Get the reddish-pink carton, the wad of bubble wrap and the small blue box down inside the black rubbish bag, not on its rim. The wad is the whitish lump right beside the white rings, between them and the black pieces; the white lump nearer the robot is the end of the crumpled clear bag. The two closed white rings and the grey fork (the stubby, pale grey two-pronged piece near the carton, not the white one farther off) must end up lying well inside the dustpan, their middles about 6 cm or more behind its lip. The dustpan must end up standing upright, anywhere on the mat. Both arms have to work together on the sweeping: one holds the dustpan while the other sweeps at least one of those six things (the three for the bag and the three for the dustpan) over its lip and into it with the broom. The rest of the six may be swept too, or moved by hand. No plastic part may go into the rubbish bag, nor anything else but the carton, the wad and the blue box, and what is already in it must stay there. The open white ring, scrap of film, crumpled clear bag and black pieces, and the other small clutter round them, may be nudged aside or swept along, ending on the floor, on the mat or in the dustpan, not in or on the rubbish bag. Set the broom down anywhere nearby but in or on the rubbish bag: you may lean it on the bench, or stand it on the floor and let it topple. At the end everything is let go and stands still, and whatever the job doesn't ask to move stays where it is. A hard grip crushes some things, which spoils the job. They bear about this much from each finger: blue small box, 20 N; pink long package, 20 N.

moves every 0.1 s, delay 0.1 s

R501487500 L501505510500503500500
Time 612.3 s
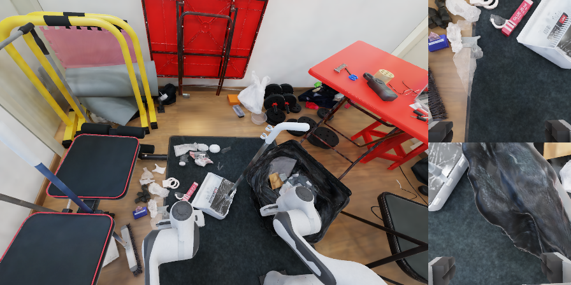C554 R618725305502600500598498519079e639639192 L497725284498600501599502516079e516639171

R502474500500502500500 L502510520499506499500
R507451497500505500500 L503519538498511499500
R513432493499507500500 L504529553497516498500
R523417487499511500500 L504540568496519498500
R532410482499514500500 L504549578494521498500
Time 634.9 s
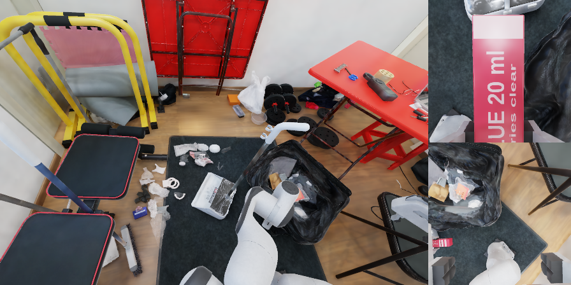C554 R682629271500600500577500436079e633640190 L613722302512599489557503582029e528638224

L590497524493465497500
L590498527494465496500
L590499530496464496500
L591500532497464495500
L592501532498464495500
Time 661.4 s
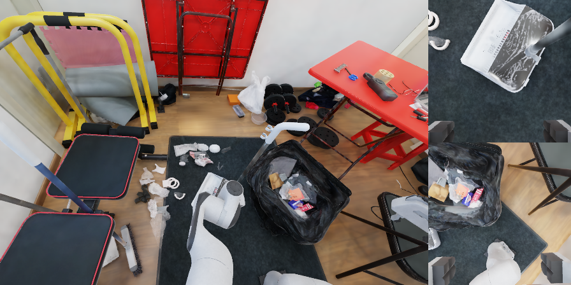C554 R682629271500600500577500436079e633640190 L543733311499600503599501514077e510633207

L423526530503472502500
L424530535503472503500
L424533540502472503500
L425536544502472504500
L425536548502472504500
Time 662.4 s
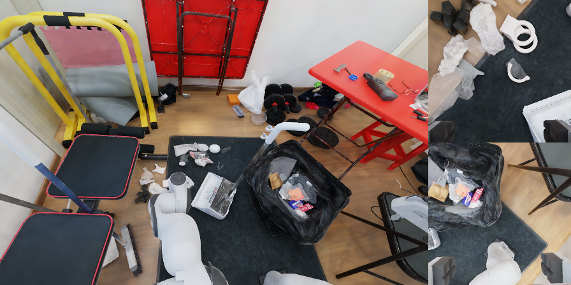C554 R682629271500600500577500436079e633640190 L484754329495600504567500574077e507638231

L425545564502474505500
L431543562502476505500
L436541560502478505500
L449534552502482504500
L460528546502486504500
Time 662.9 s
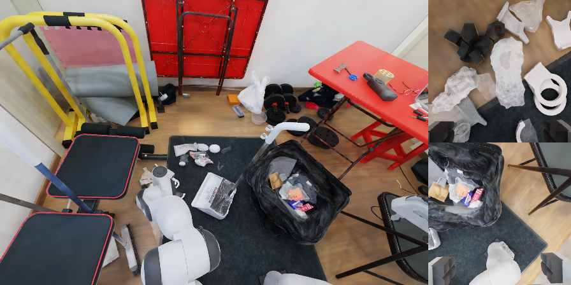C554 R682629271500600500577500436079e633640190 L458767342491600504542500591077e504649251

L476519536502491503500
L487512528501495503500
L494507522501497502500
L497504519
L498503517
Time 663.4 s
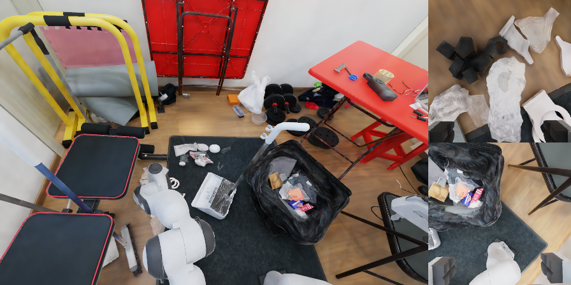C554 R682629271500600500577500436079e633640190 L451772348489599505534499594077e501656259

L498503516
L499504514
L499503510
L500502506
L501500503
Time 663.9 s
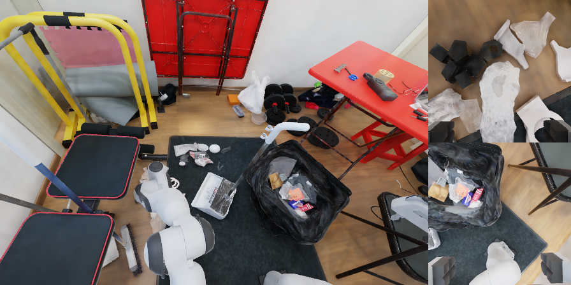C554 R682629271500600500577500436079e633640190 L450773352488599505532499595077e501659261

L501498500
L501497499
L500498498
L500498497
L500498497
L500498497
L501498498
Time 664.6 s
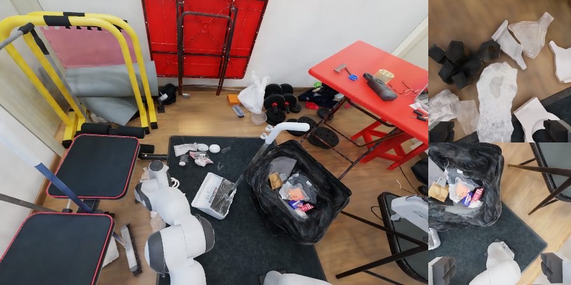C554 R682629271500600500577500436079e633640190 L450774353488599505532499595077e501659262

L501498498
L502498498
L501498498
L501499498
L501499498
L501499497
L501500497
L501500498
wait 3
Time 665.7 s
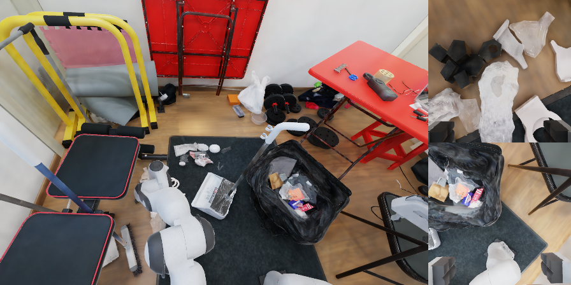C554 R682629271500600500577500436079e633640190 L450773352488599505532499595077e501659262

hold
L493509504
L486517507500501501500
L482527508
L480537509501502502500
L482542512501502502500
L485544514502502501500
L489543515
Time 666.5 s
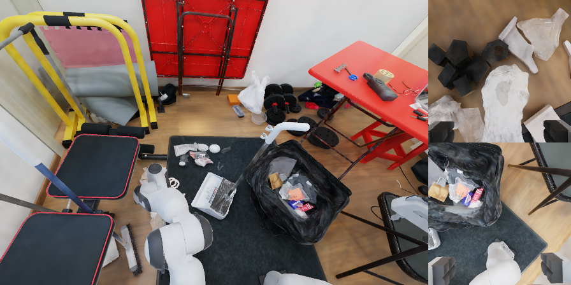C554 R682629271500600500577500436079e633640190 L446781351487599504531501595077e500663265

L490542515502503500500
L490540515502503500500
L490539515
L491531512
L494524510
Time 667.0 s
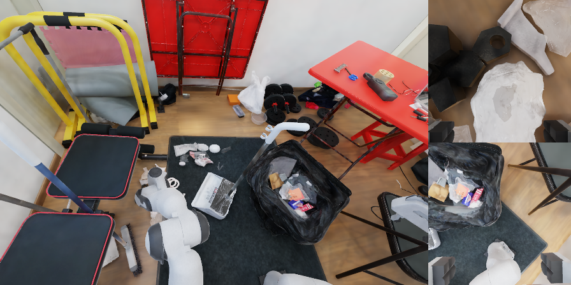C554 R682629271500600500577500436079e633640190 L445793351486599504532501595077e498670270

L495516510
L496511510
L495509511
L495508510
L495508510
L495509510
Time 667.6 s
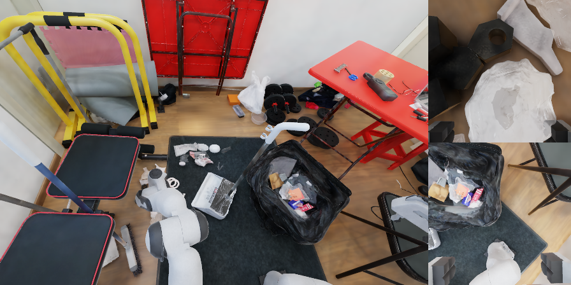C554 R682629271500600500577500436079e633640190 L445796352486599504532501595077e497672271

L496508508
L497507506
L498504504
L500501502
hold
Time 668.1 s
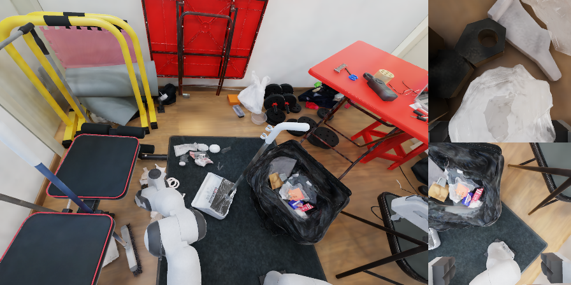C554 R682629271500600500577500436079e633640190 L443798354487599506534499594077e496675272

L501498500
L501498499
L501498498
L501499498
L501499498
L501499498
L501499498
L501499498
L501499498
L501499498
L501499498
L501499498
L501499498
L501499498
L501498498499499500495
L501498499499499500495
L501498499500499500494
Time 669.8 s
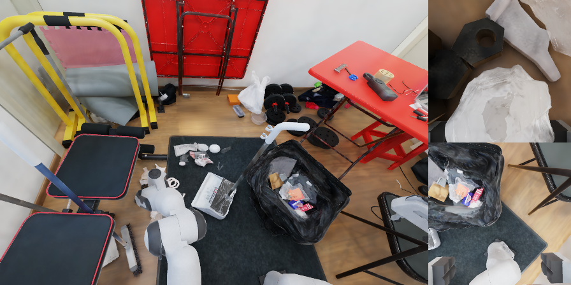C554 R682629271500600500577500436079e633640190 L443798354487599506534499594072e496675272

L500498499500499500494
L500499499499499500495
L500499499499500500494
L500500500499500500494
L499500500500500501494
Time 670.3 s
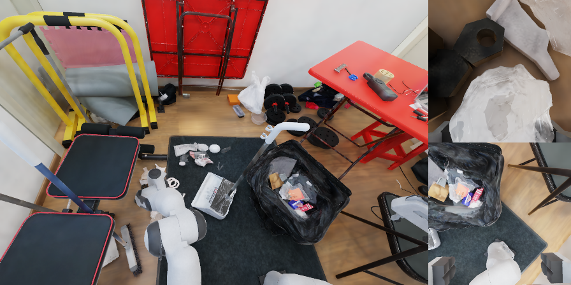C554 R682629271500600500577500436079e633640190 L444798354487599506534499594058e496675272

L499500500500500501494
L499500500500500501494
L499500500500500500494
L500501500500500500494
L500501500500499500494
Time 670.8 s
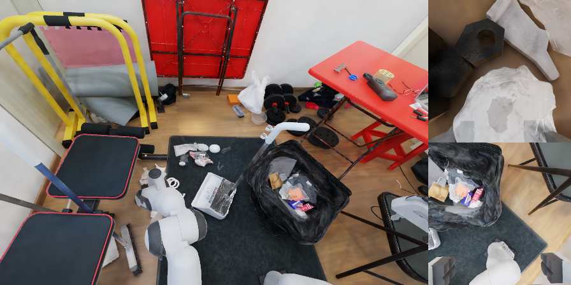C554 R682629271500600500577500436079e633640190 L443798354487599506534499594042e496675272

L500501500500499500494
L500501500500500500494
L500501500500500500495
L500500500500500500495
L500489500500500500507
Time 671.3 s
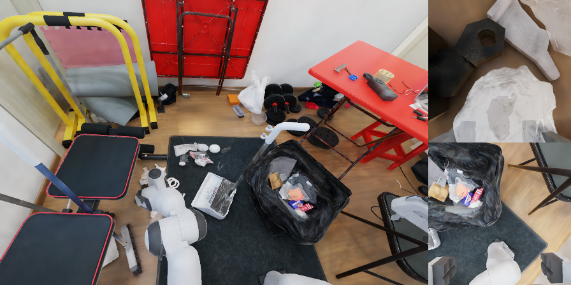C554 R682629271500600500577500436079e633640190 L443798354487599505533499594040e496674272

L501477500
L504456498
L507438496
L525431486498507499500
L541431475497512498500
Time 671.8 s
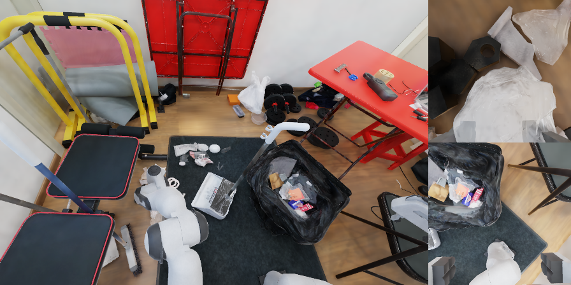C554 R682629271500600500577500436079e633640190 L444787355487599506534499594040e498668268

L559442463496518498500
L570452455496523497500
L576459450496526497500
L577461449496527497500
L577461450496528497500
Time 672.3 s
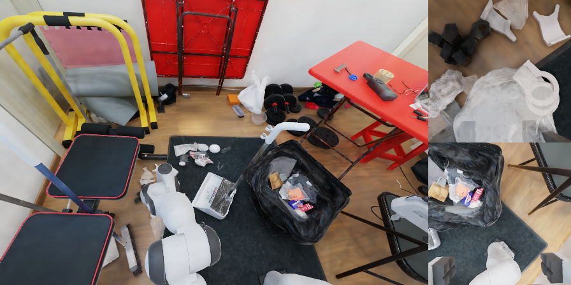C554 R682629271500600500577500436079e633640190 L466768345490599504552502585040e505650253

L577460452496529497500
L576460454496529497500
L575460455497529498500
L575461458497529499500
L575462459498529499500
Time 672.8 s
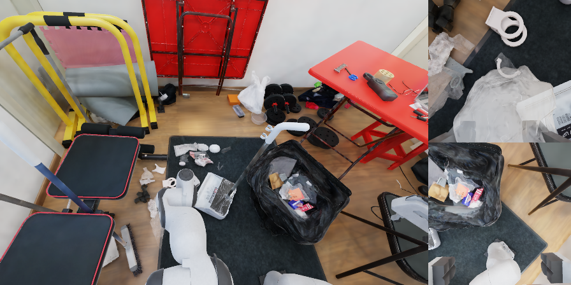C554 R682629271500600500577500436079e633640190 L496755330494600500577504564040e510638232

L575463462498529500500
L574463465499530500500
L574464468499530501500
L574466471500530501500
L575468475500530501500
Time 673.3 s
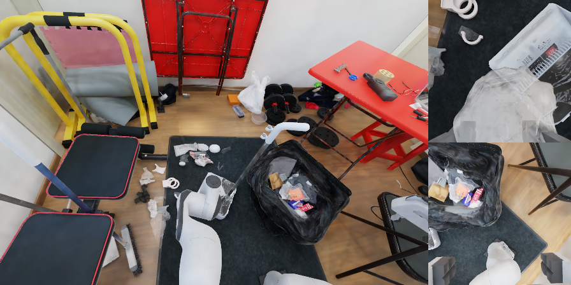C554 R682629271500600500577500436079e633640190 L527743317495600498594505535040e512634216

L576469478501530501500
L578471483501530500500
L581472489502530500500
L583473497503530499500
L586475502503530498500
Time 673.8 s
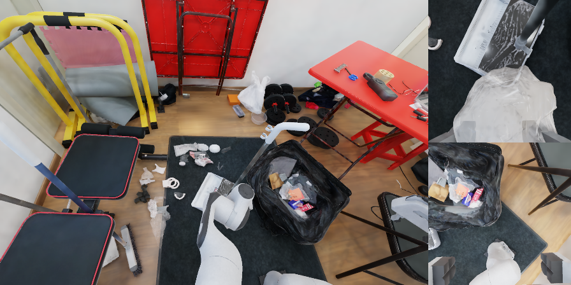C554 R682629271500600500577500436079e633640190 L558733308494600502600506500040e514633208

L588477510503529498500
L590480516503528498500
L592484524503527497500
L594486530503527497500
L594489537504527497500
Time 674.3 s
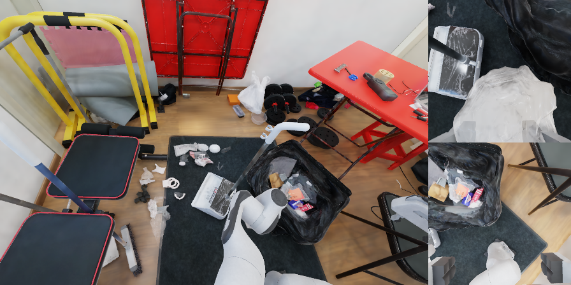C554 R682629271500600500577500436079e633640190 L590723307499599511595504468040e520634213

L594490543506526496500
L594492549507525495500
L595493553507524494500
L595494557507523493500
L596494559507522492500
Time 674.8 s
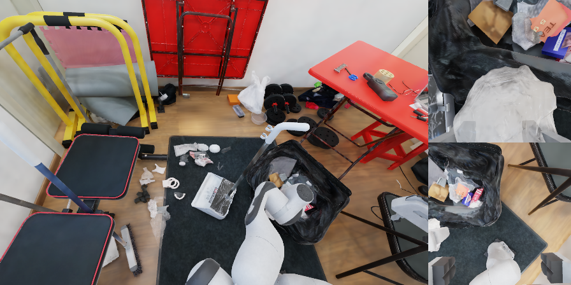C554 R682629271500600500577500436079e633640190 L621719318509598517582503443040e533640228

L596495561508522491500
L596497561508522490500
L590509559507520490500
L584521556506518491500
L568538549504514493500
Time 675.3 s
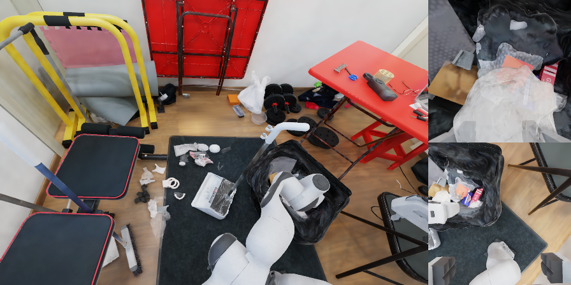C554 R682629271500600500577500436079e633640190 L652717333523595522566501425040e548656245

L554550543503510494500
L538557535502507496500
L527558530502505496500
L519548525503503496500
L514538521503503497500
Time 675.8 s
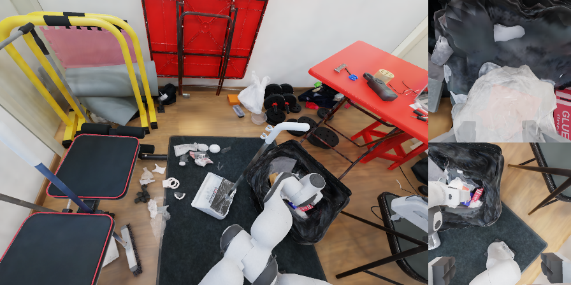C554 R682629271500600500577500436079e633640190 L667737342528594520559499419040e560677255

L510521517503503497500
L508508515503502498500
L506500514503502498500
L505497513503502498500
L503498512503502498530
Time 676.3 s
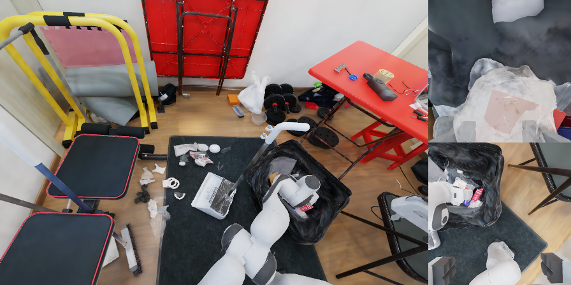C554 R682629271500600500577500436079e633640190 L670744344530593520559498419040e563684258

L502500511503502499530
L502501510502502499519
L501500507
L501500505
L500499502
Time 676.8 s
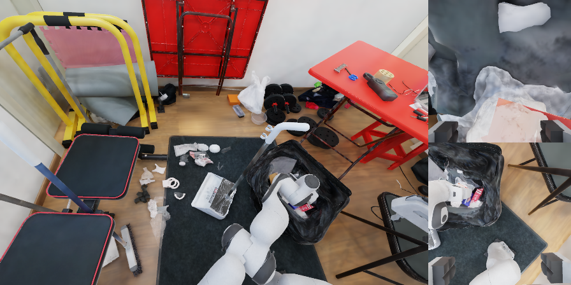C554 R682629271500600500577500436079e633640190 L670744346531593521557500418070e564687258

hold
hold
hold
hold
hold
hold
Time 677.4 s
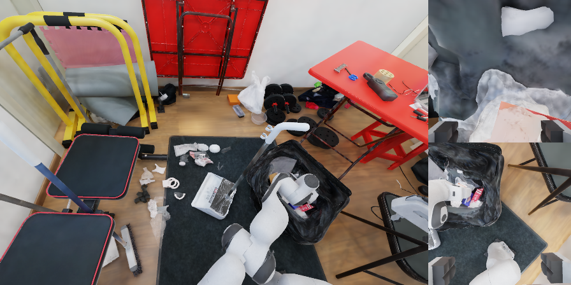C554 R682629271500600500577500436079e633640190 L671744347531592522557500418070e564687258

hold
hold
hold
hold
hold
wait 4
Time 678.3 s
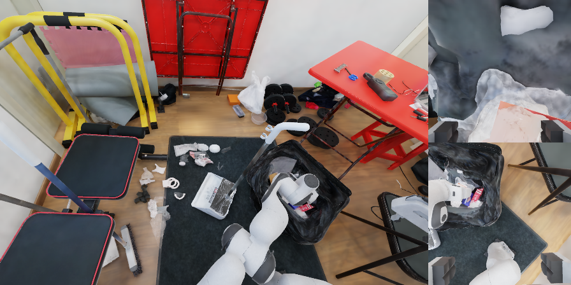C554 R682629271500600500577500436079e633640190 L671744347531593521557500418070e564687259

hold
hold
hold
hold
hold
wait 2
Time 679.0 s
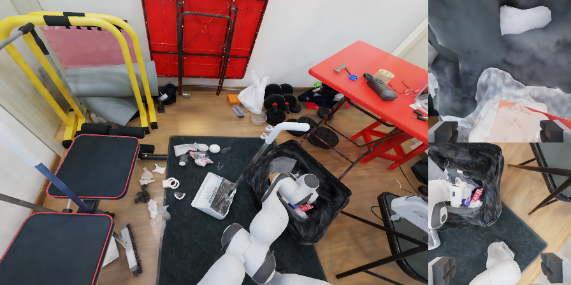C554 R682629271500600500577500436079e633640190 L670744346531593521557500418070e563686258

hold
L499489499
L498477498
L493455495
L487438491
L470432479497500503500
L455432467496499505500
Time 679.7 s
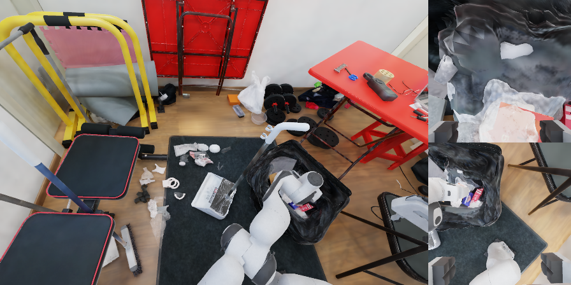C554 R682629271500600500577500436079e633640190 L669732346533592523557501418070e560680256

L436454454494499508500
L422475443492499510500
L411496437491498511500
L405511434490498511500
L401522433490499511500
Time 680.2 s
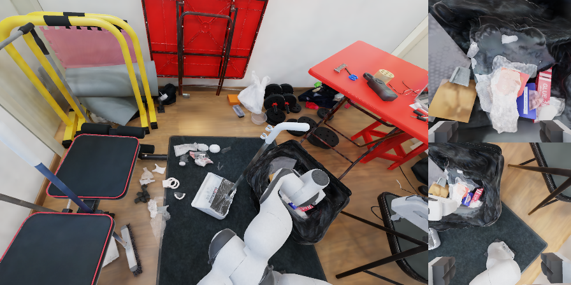C554 R682629271500600500577500436079e633640190 L650713334526594520557502418070e546655246

L401527434490499510500
L402525440492499509500
L404516446493499507500
L406510453495499505500
L407507459495499503500
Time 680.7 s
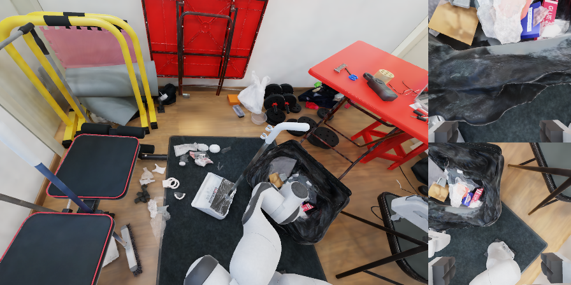C554 R682629271500600500577500436079e633640190 L615722313511599509557500418070e529639226

L407507466496499502460
L408507472496500501460
L408509480496500500476
L410510486496500499500
L412512497497501498510
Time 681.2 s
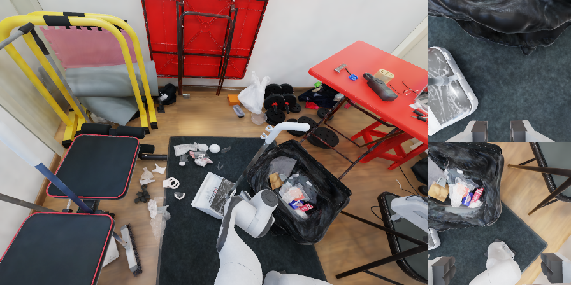C554 R682629271500600500577500436079e633640190 L579729302504600502558499418025e518633207

L415513505497501497500
L418516513498502496500
L421518519498502495500
L422523523499503496500
L423526527500504497500
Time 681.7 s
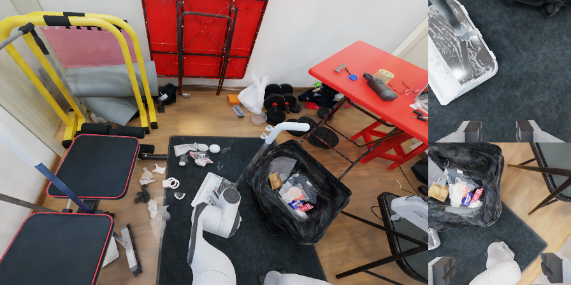C554 R682629271500600500577500436079e633640190 L544737302504600497557496418030e512632201

L424530530500505498500
L424534533500505499500
L424539536500506500500
L423542539500506501500
L422544541501506502500
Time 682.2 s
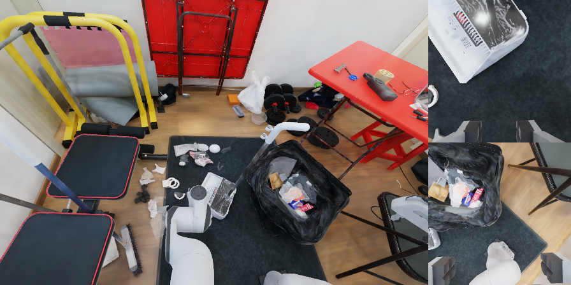C554 R682629271500600500577500436079e633640190 L514749307506600497552495415030e510633209

L421545544501507502500
L420546547501507503500
L420548548500507503500
L425548548501506502500
L430547547501506502500
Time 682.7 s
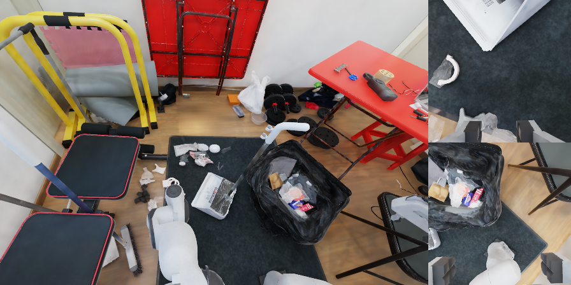C554 R682629271500600500577500436079e633640190 L485765315503600498545497411030e506637228

L444539543501505501500
L456532538501504501500
L473520533
L485511528
L492505524
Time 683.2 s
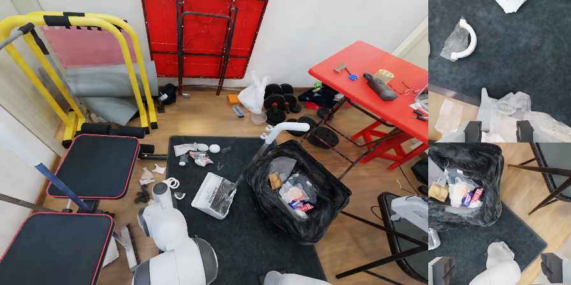C554 R682629271500600500577500436079e633640190 L468776321501600498540498408030e501644243

L494502522
L495501520
L496502517
L497502513
L498501509
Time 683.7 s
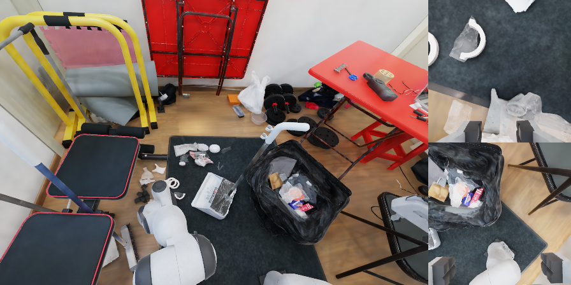C554 R682629271500600500577500436079e633640190 L467777325501600500539499408030e501646246

L500499504
L501498501
L501497498
L501497497
L501498497
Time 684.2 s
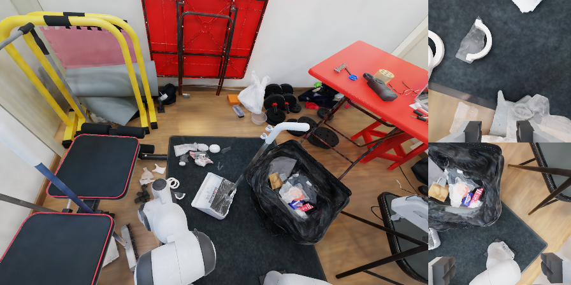C554 R682629271500600500577500436079e633640190 L466778327501600500539499408030e500647248

L500497497
L500497498
L500497498
L500497498
L500497498
L500498498
L500499498
L500500498
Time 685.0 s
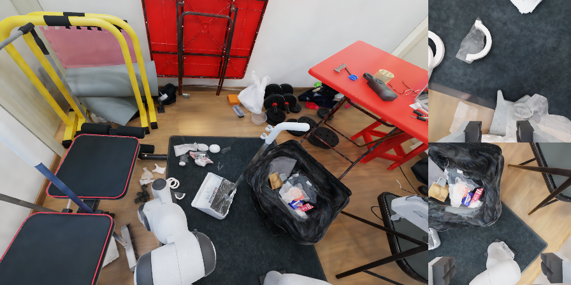C554 R682629271500600500577500436079e633640190 L466777327501600500539499408030e500647248

L501501498
L501501498
L501500498
hold
hold
hold
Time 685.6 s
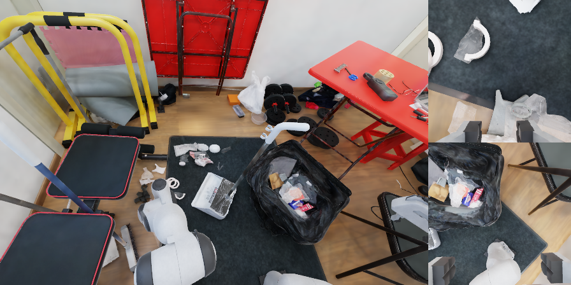C554 R682629271500600500577500436079e633640190 L466777327501600499539499408030e501647248

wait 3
L504506504500499500500
L508512507
L510522508500498500500
L510532509500497500500
L507539508500497501500
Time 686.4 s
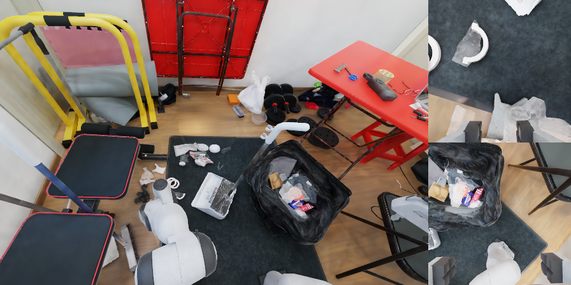C554 R682629271500600500577500436079e633640190 L468778327502600499539499408030e501647248

L504542508500497501500
L502541509501497500500
L500540510501497500500
L499537511
L498536512
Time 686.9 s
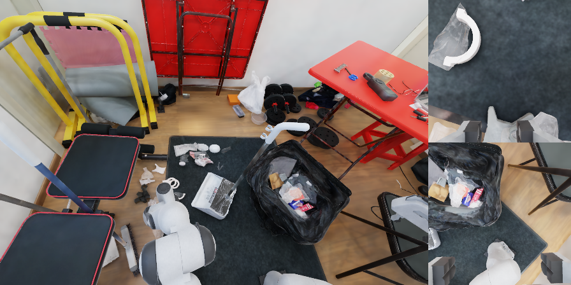C554 R682629271500600500577500436079e633640190 L470790326501600498540498408030e501653255

L497530511
L497524510
L497519509
L497516508
L498513509
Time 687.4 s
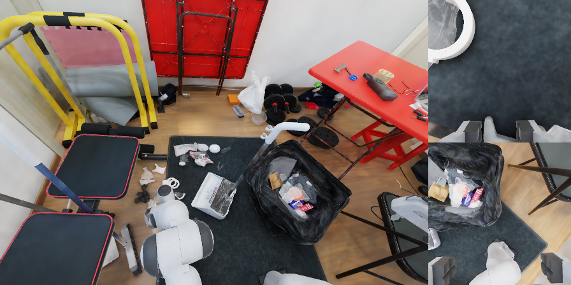C554 R682629271500600500577500436079e633640190 L470797326500600498541498409030e500657259

L499511509
L499510509
L499509510
L499509510
L499509509
L499509508
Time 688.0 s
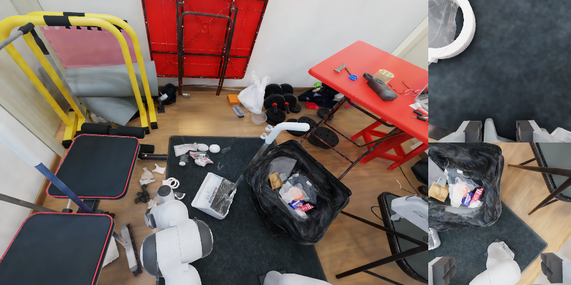C554 R682629271500600500577500436079e633640190 L470798326501600499541499409030e499657260

L499507506
L499505503
L499501502
hold
hold
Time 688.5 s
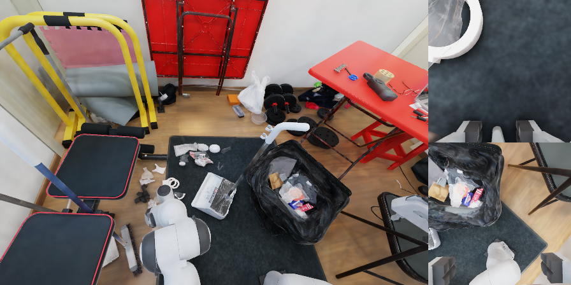C554 R682629271500600500577500436079e633640190 L469800328501600499542499409030e498659262

L500499500500500500495
L500499500500500500495
L500499500500500500491
L501499499500500500491
L501499498500500500495
L501499498500500500495
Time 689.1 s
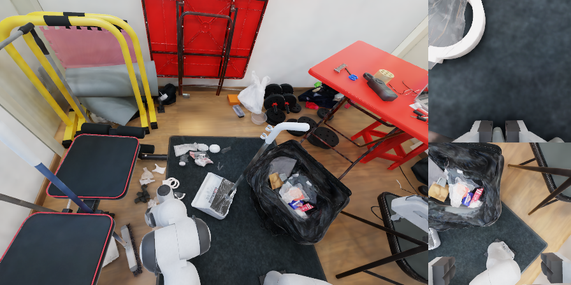C554 R682629271500600500577500436079e633640190 L469800328501600500542499409011e498660262

L501499498500500500495
L501499498500500500495
L501499498500500500495
L501499498500500500495
L504498502500500500506
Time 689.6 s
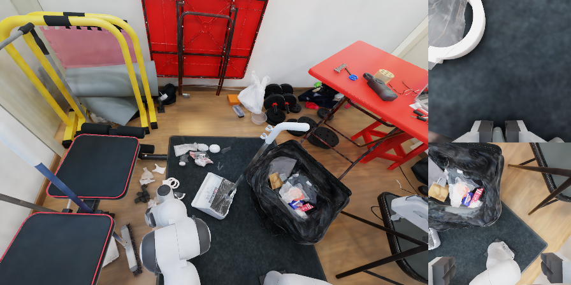C554 R682629271500600500577500436079e633640190 L469800328501600500542499409011e498660262

L507496505
L512496511
L516496516
L518496519
L518497521
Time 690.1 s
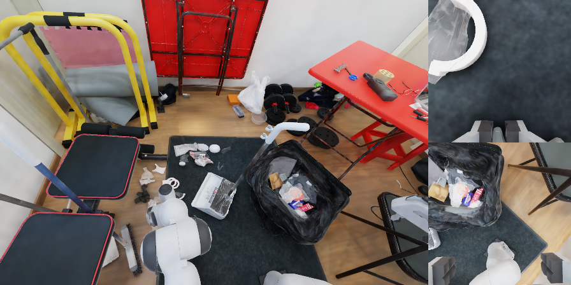C554 R682629271500600500577500436079e633640190 L472799330501600501541500409011e499660262

L517493520
L515490519
L513479517
L511469514
L509464510
